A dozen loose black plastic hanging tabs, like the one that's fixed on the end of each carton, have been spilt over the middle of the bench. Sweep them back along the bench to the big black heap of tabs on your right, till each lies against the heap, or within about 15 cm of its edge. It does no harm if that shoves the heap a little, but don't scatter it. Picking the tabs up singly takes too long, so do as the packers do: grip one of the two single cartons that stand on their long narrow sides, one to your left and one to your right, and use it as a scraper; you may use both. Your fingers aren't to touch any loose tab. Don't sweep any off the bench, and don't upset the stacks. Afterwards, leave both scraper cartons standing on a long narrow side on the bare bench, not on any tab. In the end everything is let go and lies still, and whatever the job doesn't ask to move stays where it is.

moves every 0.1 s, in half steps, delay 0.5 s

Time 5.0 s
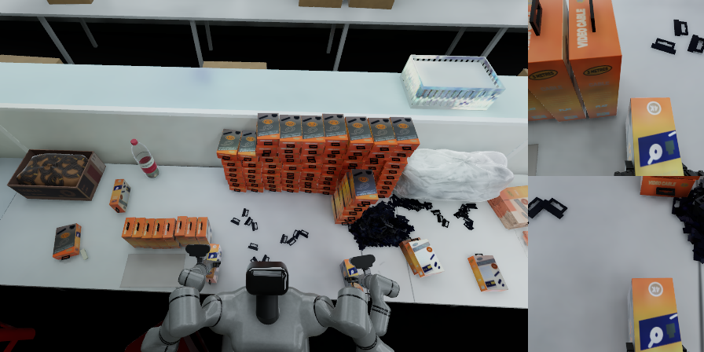C557 R602831326497595531599499512046e585759252 L439831346505590544600500490046e419761259

R487480506 L512478508500502502490
R478458514498502502490 L523454516
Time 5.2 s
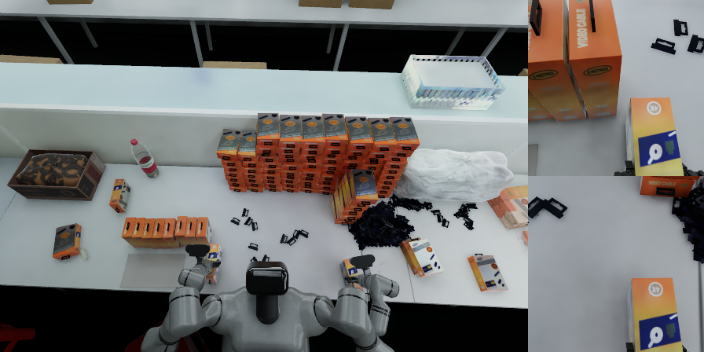C557 R602831326497595531599499512046e585759252 L439831346505590544599500490046e419761259

R447460545499504508490 L563454550503508508490
R422472568502508510490 L591472574504514513490
R396484582502510514490 L593480608506522513490e526518648
R392492585501512516490 L564484631507522517490e510492660
R389494587503510516490 L534484646510524523490
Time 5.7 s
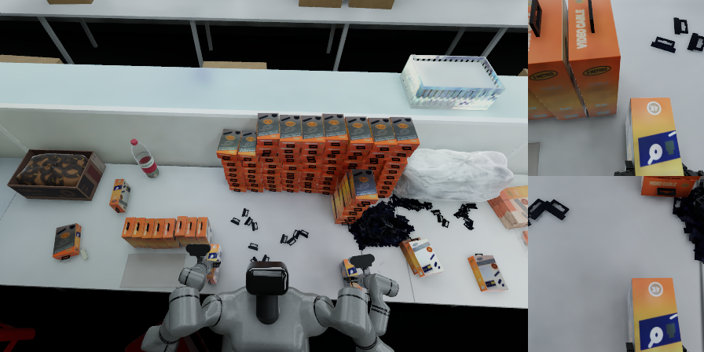C557 R600829326496595530599501510046e585759253 L440828346504591542599500490046e419762261

R388496585502510514490e482514576 L526484648510526521490
R386496584503512516490e486506573 L516486647511524518490
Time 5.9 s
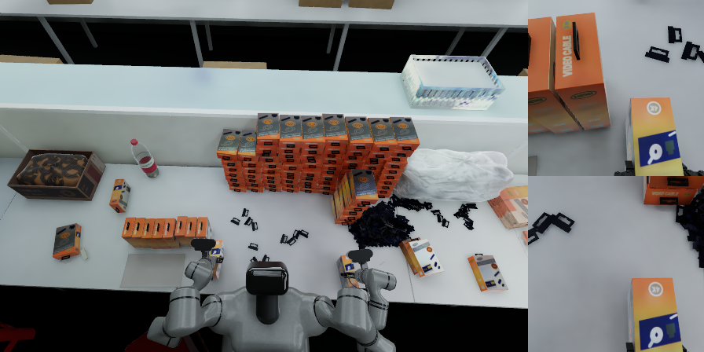C557 R595825331495595529600504506046e586761258 L446825351501591542599505487046e422765270

R394494584504510513490 L512486648511524518490e510438612
R392494585504510513490 L511488638511522518490e513432603
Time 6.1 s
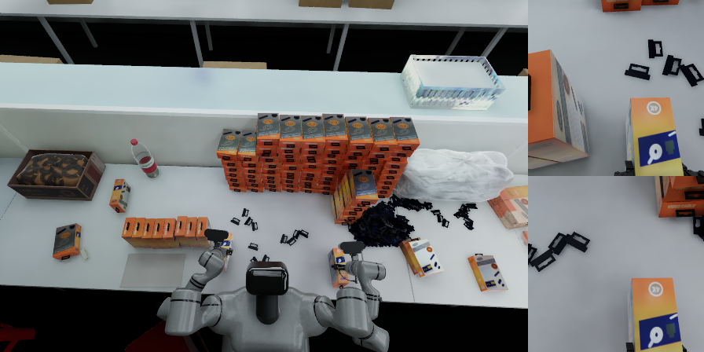C557 R584824339491595530600509501046e584764266 L454825362499590543598510480046e425766285

R384494584505510515490 L506484637513522518490
R382494582505512515490e473492567 L508506598510516513490
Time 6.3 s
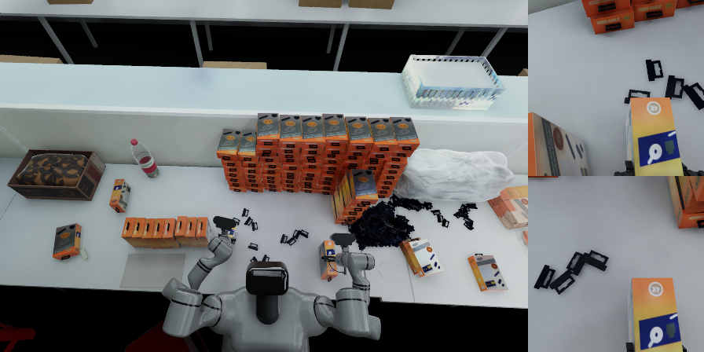C557 R573824347487594530599515496046e581766274 L456824376495589545594519472046e427764299

R382494580505512515490e479486566 L512524561507510507490
R399494578506508513490 L514528526502506502490e517482519
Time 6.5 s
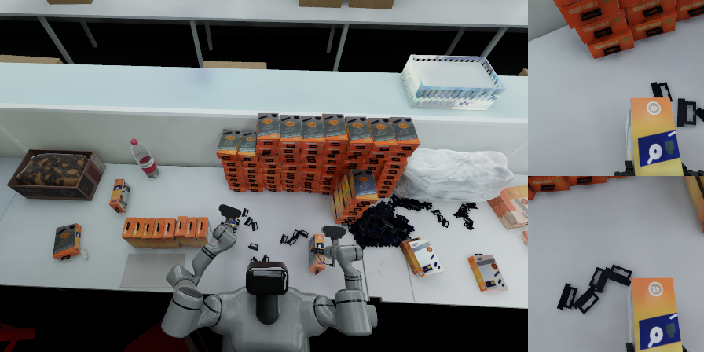C557 R562824355484594532598520491046e579767282 L457824391493588548590526465046e429759310

R406498570506510513490 L516520510e504484513
R429516546504506510490 L505504507
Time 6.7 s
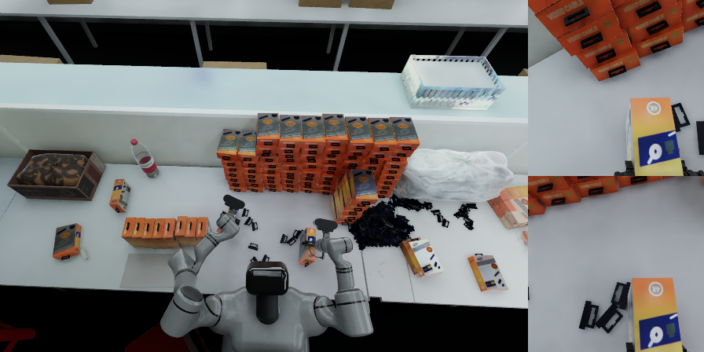C557 R551824364481592533596525486046e574767289 L457824405491585551585534459046e431753320

R454532528503502506490e501492520
R482532513e523492514
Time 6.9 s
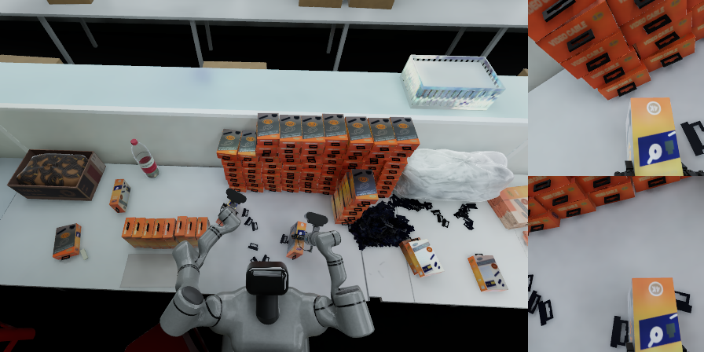C557 R539824372477591535593531480046e571767295 L456826414489583554582539457046e434749325

R499520508
R505506507 Le495490507
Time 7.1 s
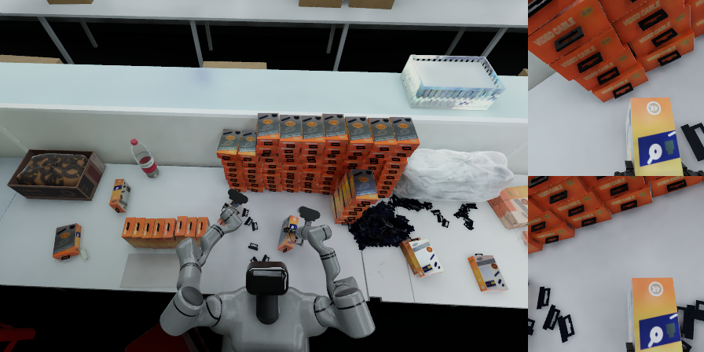C557 R530824379475589537591535477046e567766301 L458829415490583555581539456046e436748327

Re509498505 Le495490507
hold
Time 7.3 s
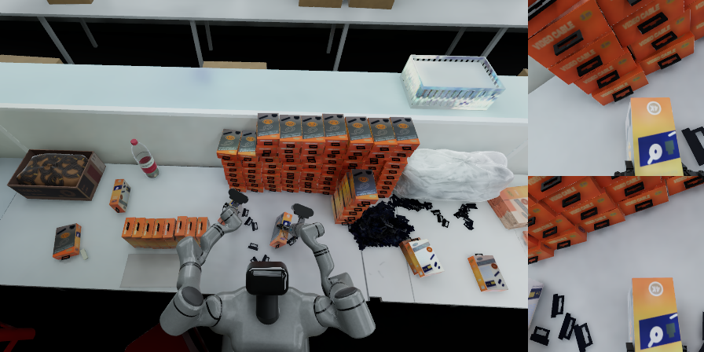C557 R523827383473588539589538476046e565765303 L458829416490583555581539456046e436747327

hold
hold
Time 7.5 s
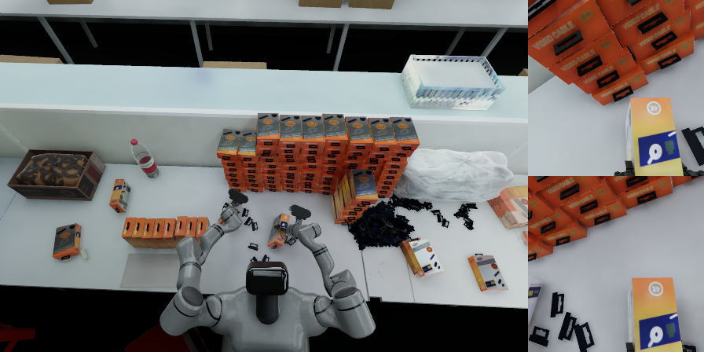C557 R521830384472588539589539476046e566764304 L458829416490583555581539456046e436747327

hold
R522502496 L522500488500498500490
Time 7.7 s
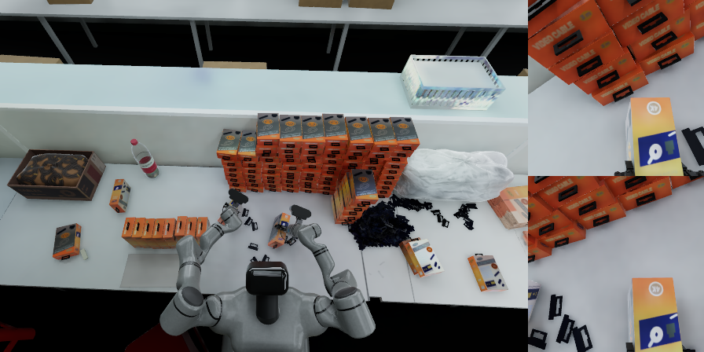C557 R522830385472588539589539476046e567764304 L458830416490583555581539456046e436746328

R543502491 L543500479500496500490
R572502482 L576500469
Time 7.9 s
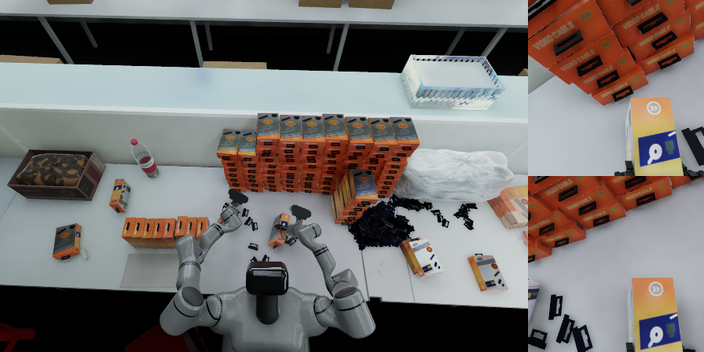C557 R522830384472588539589539476046e568764304 L458830416490583555581539456046e435746328

R589502477e579490475 L595500462500500498490
R598504478e585482474 L603500459e548492510
R602504479500498498490 L602498457500506498490e547486513
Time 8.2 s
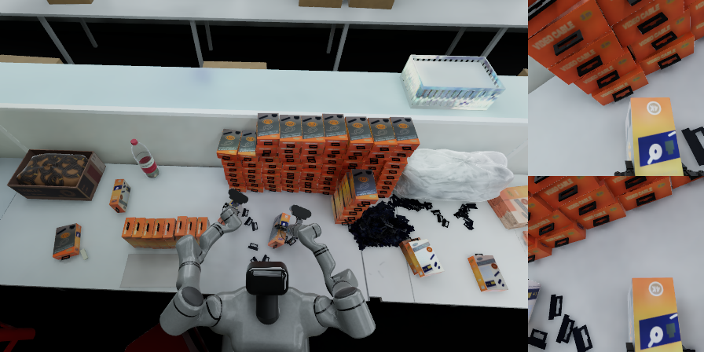C557 R522830384472588539589539476046e568764304 L458830416490583555581539457046e436746328

R600502477 L600498457498510498490
R600502477498500498490 L598500455500512498490
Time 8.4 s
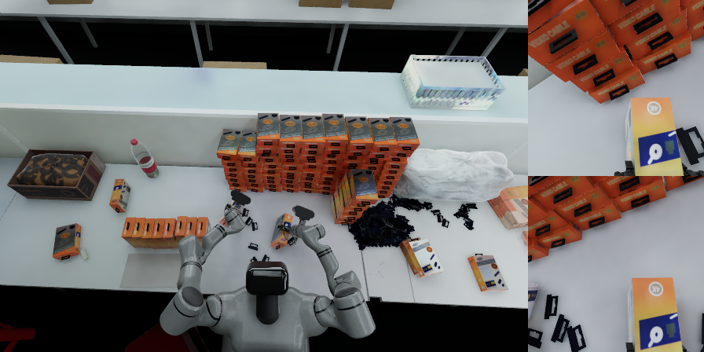C557 R527830383472587539589539477046e572764302 L462830413488583555582540458046e438747328

R600504477500496498490 L594498454500516500490
R600502477 L593498450500520500490e533488505
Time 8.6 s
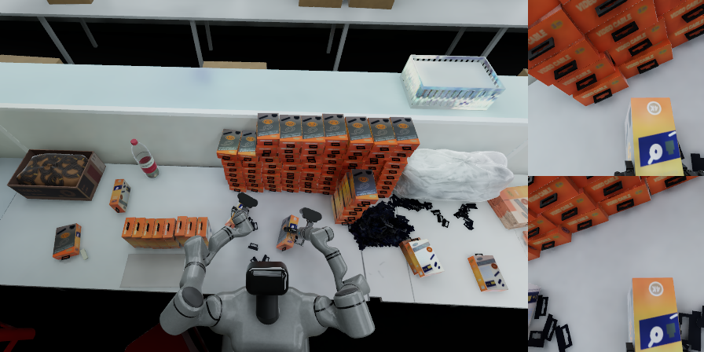C557 R535830381471587539589540477046e579763299 L471830410487583555583539460046e443747328

R600502477498498498490 L594498446500524498490e524486508
R598504480498494498490 L590498446497528496490
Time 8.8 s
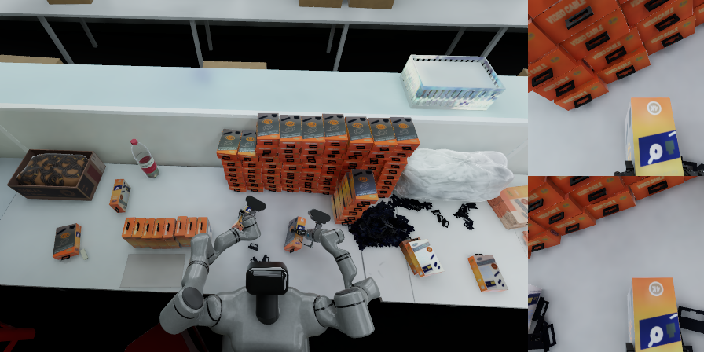C557 R544830379471587539589540479046e586761296 L480830405489583555582539458046e447746329

R598502482498494500490 L584498442500530498490
R600502481498494500490 L579498438500534498490
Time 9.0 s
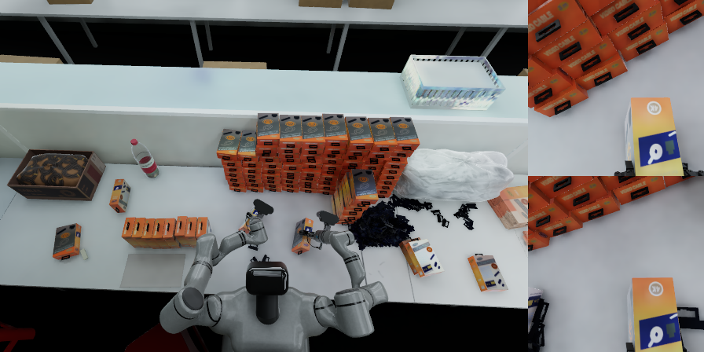C557 R551830377470587539590539479046e590760294 L487830402490583555581539456046e451746329

R594502482498494498490 L574500431500536498490e502488510
R586502484498494498490 L565500430500536498490e500482514
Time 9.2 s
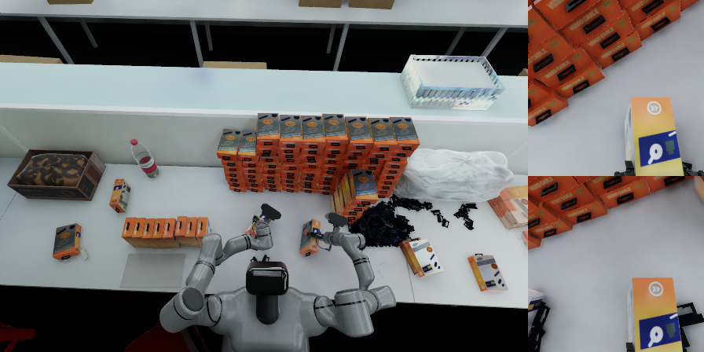C557 R563830375469587538590539482046e596757291 L498830396495583556577539449046e455745329

R577502487500494498490 L558498434500536498490
R569502491498496498490 L552498437500532498490
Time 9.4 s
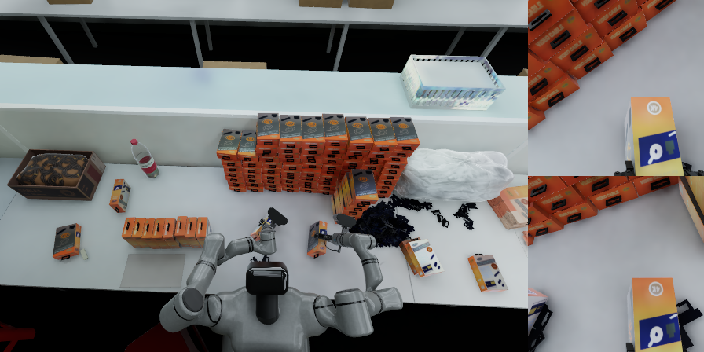C557 R572830373468587537591540485046e600754289 L507830390501583555571538441046e456745329

R558502492498496498490 L526490461500520500490
R550502494 L511482480500510500490e499478516
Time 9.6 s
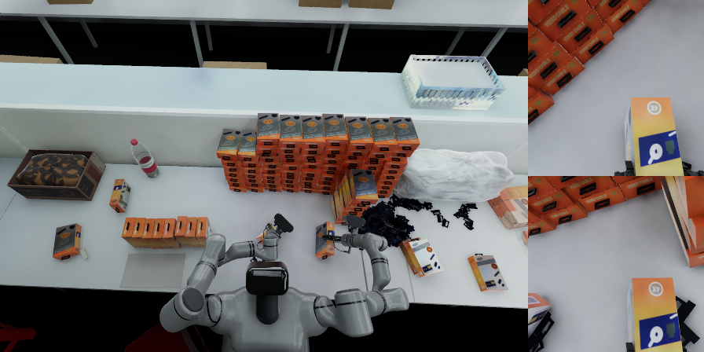C557 R581830371466587536591540488046e603751289 L514830383508583555563538433046e457745329

R530502497 L476466512498500498490e470462529
R514502498 L453450532495498497490
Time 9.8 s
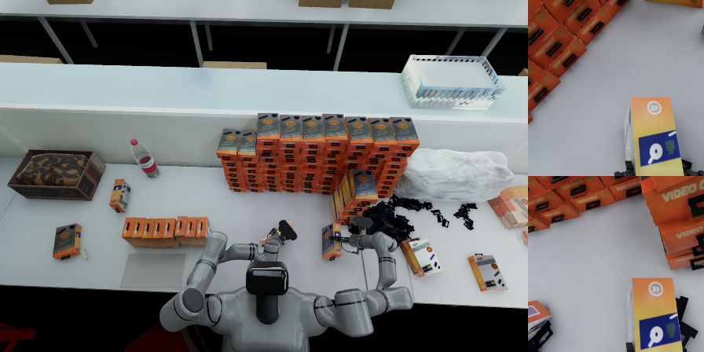C557 R589830370465587535591540491046e605749291 L521830376516583553554538425046e457743330

R506502497 L411464561488488492490
R506502497 L384488572482482489490
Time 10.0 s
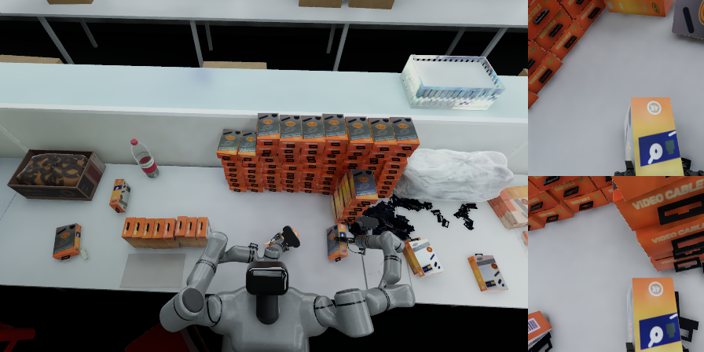C557 R595830369464587534591540493046e607747293 L525830370521584551546537420046e456743330

R506502497 L369498578482480489490
R506502497 L376498573484482487490
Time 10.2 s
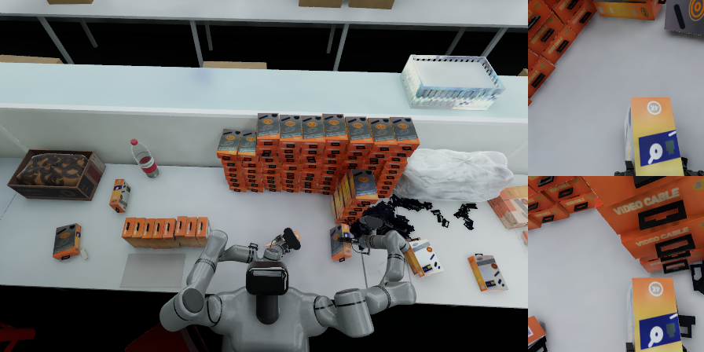C557 R599830369464587534591540494046e607746294 L525828368523584549545536418046e455741332

R506502499 L376498571483480485490e410478481
R504502499 L376496571483480485490e427484478
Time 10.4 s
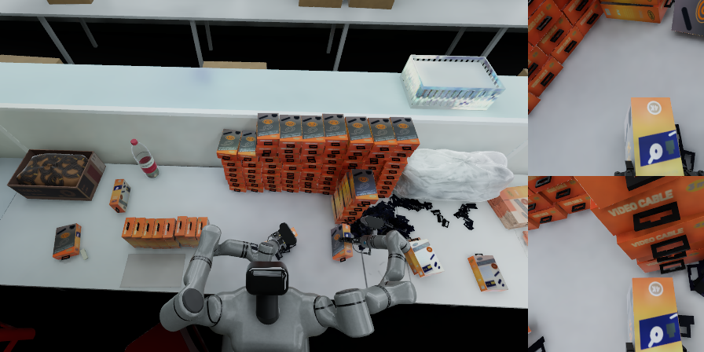C557 R599830369464587534591540493046e607745295 L522824370523585548545534417046e451738334

R504502499 L383500562483480485490
R504502499 L394502556486480486490
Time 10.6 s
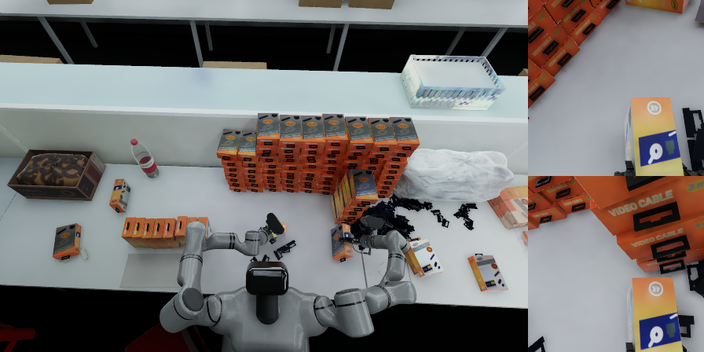C557 R599830369464587534591540493046e607745295 L507823379525587542551525418046e437733336

L430518540490486487490
L457534521492490491490
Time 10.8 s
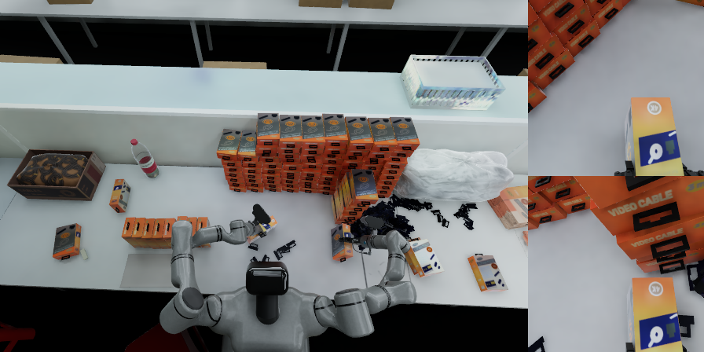C557 R599830369465587534592540493046e607745295 L495823386526589538556517419046e427730335

L492536501493496495490
L508526497
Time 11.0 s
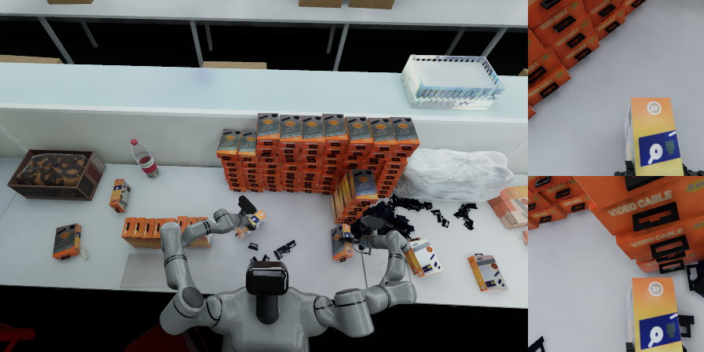C557 R599830369465587534592540493046e607745295 L482824393528590534561510422046e420729333

L514510498
L510500500
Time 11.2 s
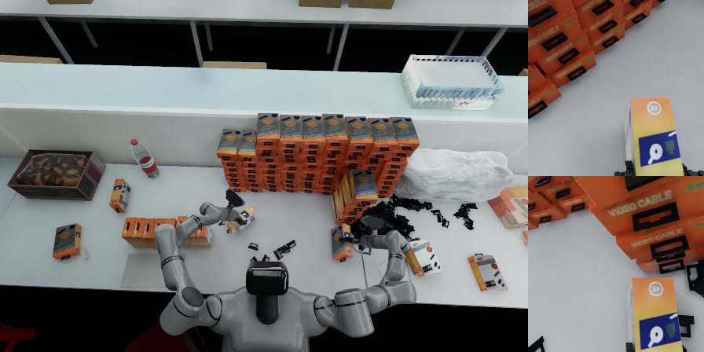C557 R599830369465587534592540493046e607745295 L471824399530590532566505425046e417729332

L508498499
L508498499
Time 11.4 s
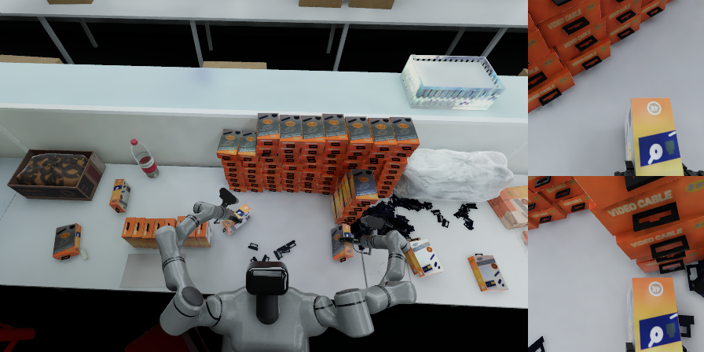C557 R599830369465587534592540493046e607745295 L466828401531590531568502427046e418732331

L508498499
L506498501
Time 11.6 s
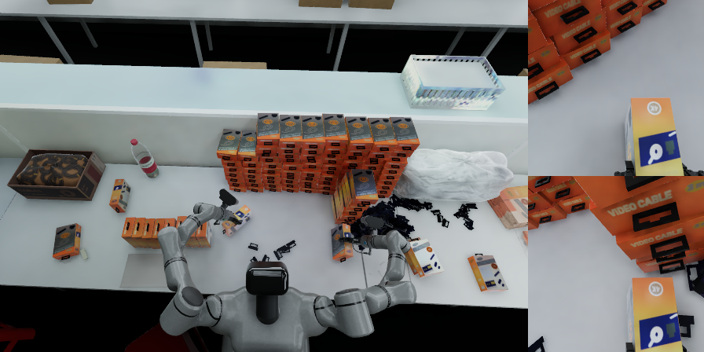C557 R599830369465587534592540493046e607745295 L466830400531590530568501427046e420733331

L504500501
hold
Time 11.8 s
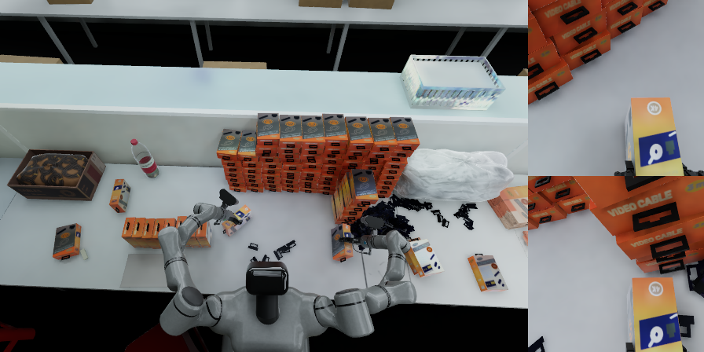C557 R599830369465587534592540493046e607745295 L467830400531590530568500427046e420733331

hold
hold
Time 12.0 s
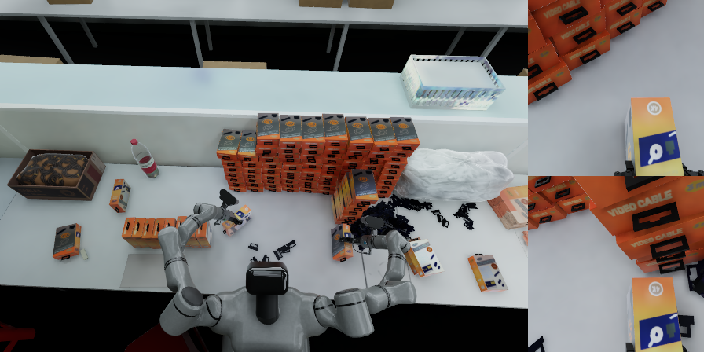C557 R599830369465587534592540493046e607745295 L467830400531590530568500427046e420733331

hold
hold
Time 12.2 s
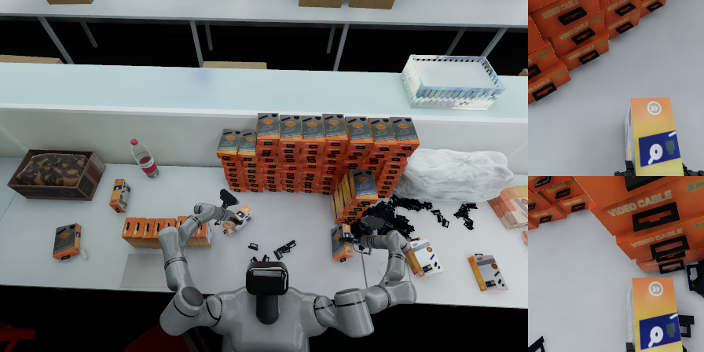C557 R599830369465587534592540493046e607745295 L467830400531590530568500427046e420733331

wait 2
R491480497500498498490 L500500500500500500520
R479458495 L500498500500500500520
R425460490502488502490 L500500500500500500515
R385476480500480502490 L500500498
R356492475498478502490 L492482491
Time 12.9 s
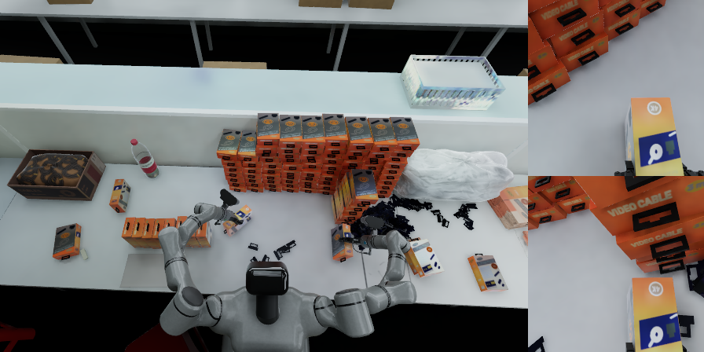C557 R599830369465587534592540493046e607745294 L468830400532590530568500427046e420734331

R354498478500478502490 L486464486
R350500478501476504490 L467448483
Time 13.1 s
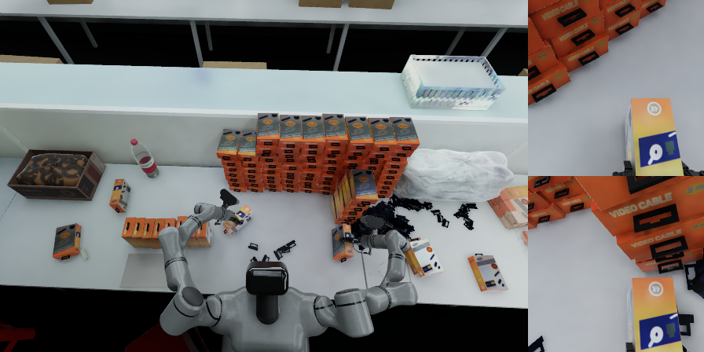C557 R599828369466588533592538493046e608745293 L468830400532590530568500427056e420734331

R353498480501478504490 L460436478
R349496482502476502490 L461442482
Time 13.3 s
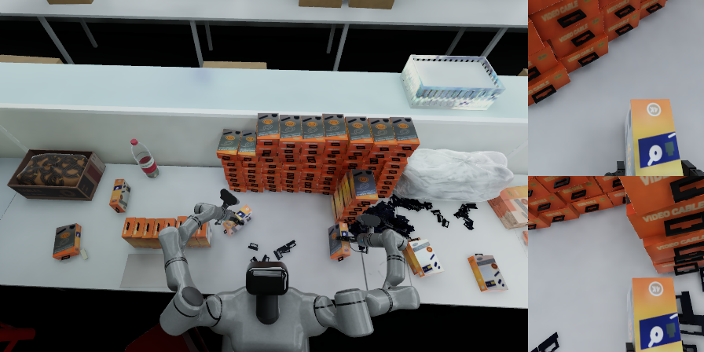C557 R591824368465588532592538497046e608746290 L468830400532590530568500427064e420733331

R347494481502476502490e444538532 L465452486
R346494479501476504490e435536537 L480476491
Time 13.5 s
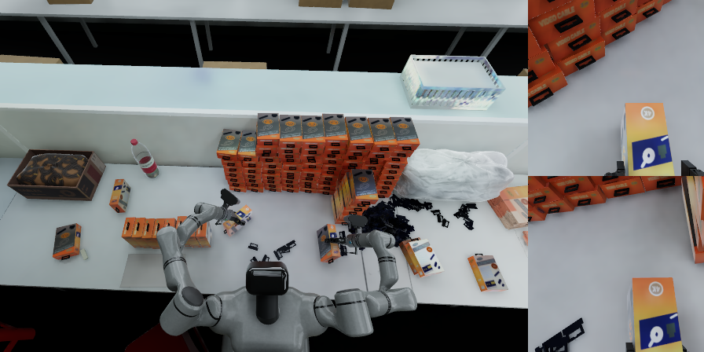C557 R577824365463588529593538504046e606748289 L469827399533590530568499427065e418732331

R344494479501476504490 L488494498
R346494479501476504490 L493502497
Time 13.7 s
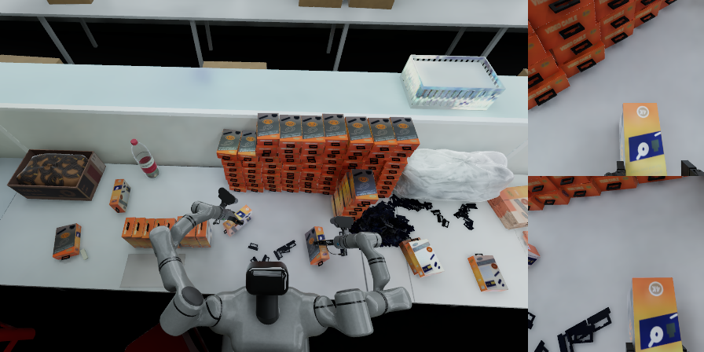C557 R563824363461588526592538510046e603751289 L467821397533590530568499427065e413728330

R346492479501476504490 L495502497
R348492477500478502490 L495502497
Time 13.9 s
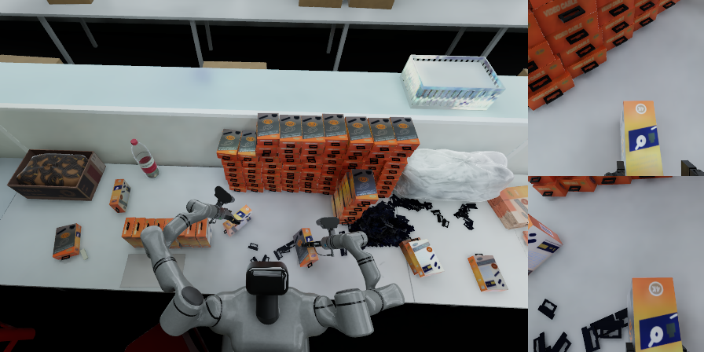C557 R549824361459588523591537518046e599755292 L464815395533590530568500427065e409724328

R346492475500478502490 L495502497
R350492476501476504490 L497502496
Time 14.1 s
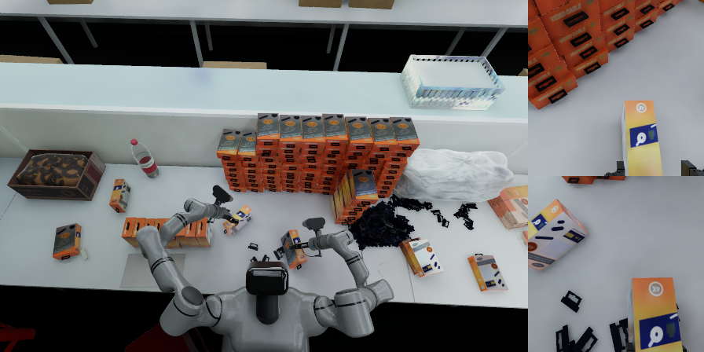C557 R534824359457588519589538524046e593758296 L463813395532590530568500427065e407722328

R354492476501478504490e423478559
R387510480500484502490e443476548
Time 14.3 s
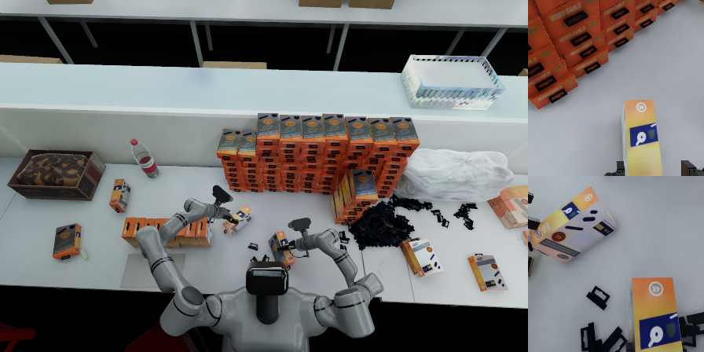C557 R519824357456588516587538531046e586760301 L462813395532590530568500427065e407722328

R418524485500486502490
R460530490498492502490
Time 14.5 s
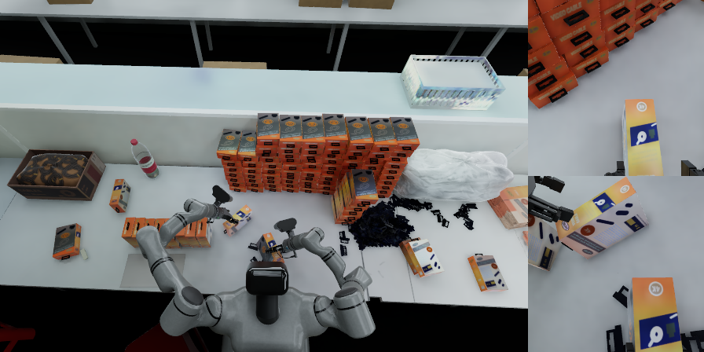C557 R505825355455588513585538537046e577761306 L462813395532590530568500427065e407722328

R476522490
R500512498498506502490e517488515
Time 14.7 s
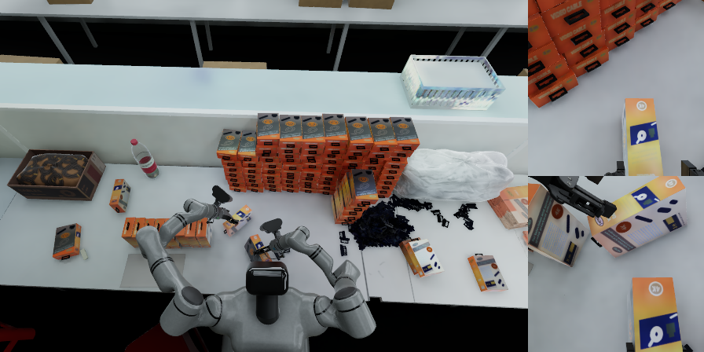C557 R491825353454588510582538543046e569760311 L462813395532590530568500427065e407722328

R511502502498510500490e529484517
R548502520500526498490
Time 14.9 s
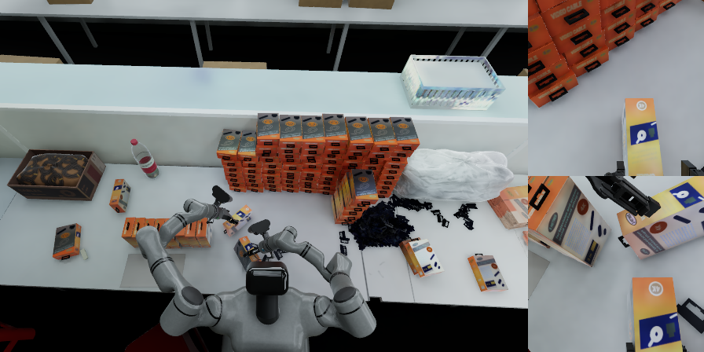C557 R481827352453588508580538547046e564758315 L462813395532590530568500427065e407722327

R575502534500544498490
R590502530500550498490
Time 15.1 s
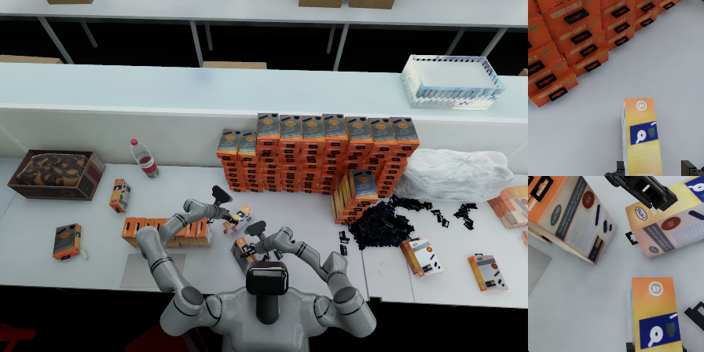C557 R478830351453588507578538549046e562758316 L462813395532590530568500427065e407722327

R595502523500552498490e560512458
R600504514500546498490e562508457
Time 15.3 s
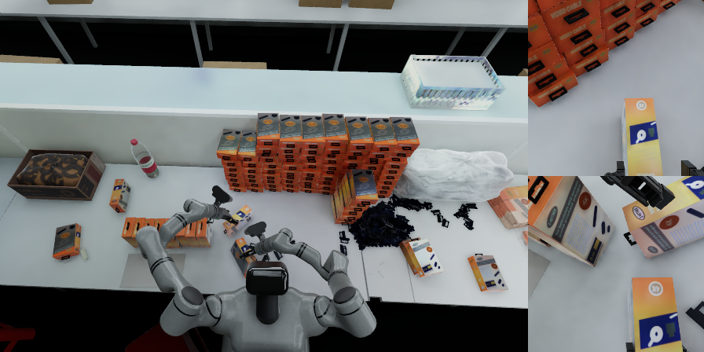C557 R478830352452587508579539546046e563757316 L462813395532590530568500427065e407722327

R601502510502540498490
R602502501500532498490
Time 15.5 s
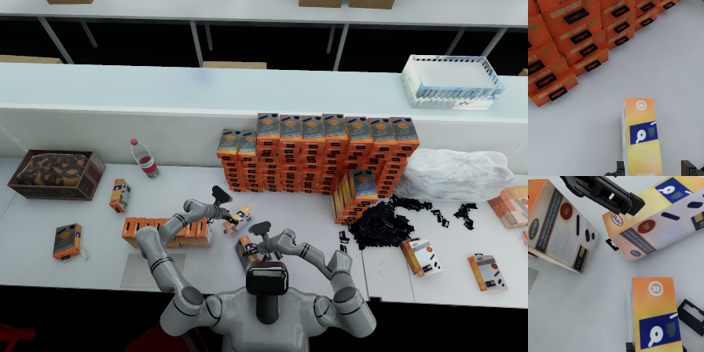C557 R484830355454588514585539536046e567758315 L462813395532590530568500427065e407722327

R598502494498522500490
R601502495498516500490
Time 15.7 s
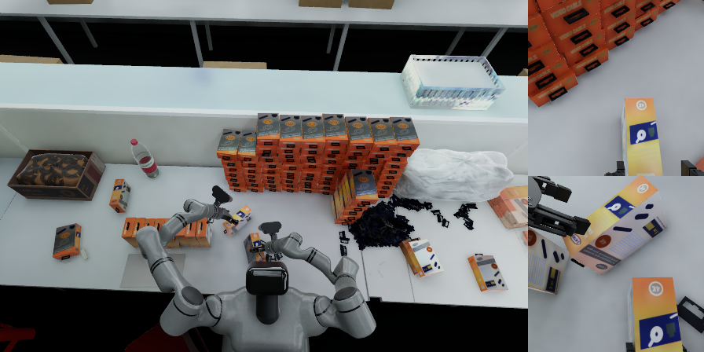C557 R493830358458588523590539518046e573760310 L462813395532590530568500427065e407722327

R602502493500510498490
R602502493
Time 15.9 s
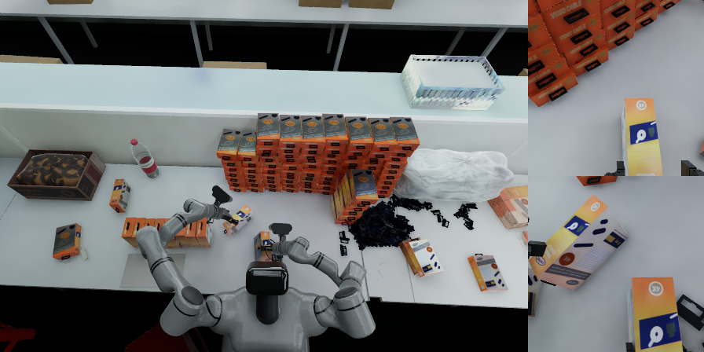C557 R503830360462588530592538503046e579760306 L462813395532590530568500427065e407722327

R600502494498498498490
R603502495498494498490
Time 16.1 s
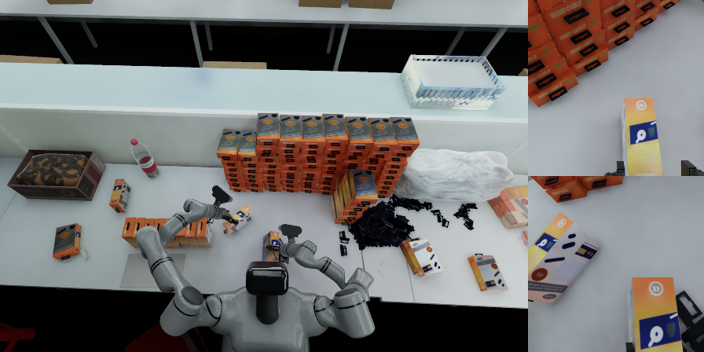C557 R513830360466588533592538494046e584761300 L462813395532590530568500427065e407722327

R605500497498492498490
R605500499498490498490
